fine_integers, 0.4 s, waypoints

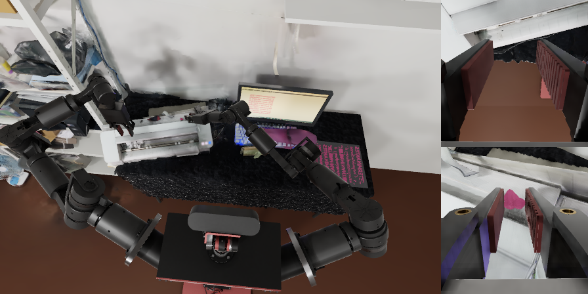R 609 220 192, 43 58 -70, 65 -73 -21, 20. L 442 483 261, 0 0 -100, -1 -100 0, 39. Camera -160 6 1352, 46 3 -89, 9 -100 2
60884,21971,19193,-24124,-8001,-8787,1992,44155,48310,26146,-31393,115,-72,3949

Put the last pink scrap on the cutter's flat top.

60694,22347,18774,-24053,-8016,-8721,1505,44158,48315,26124,-31387,105,-70,4038
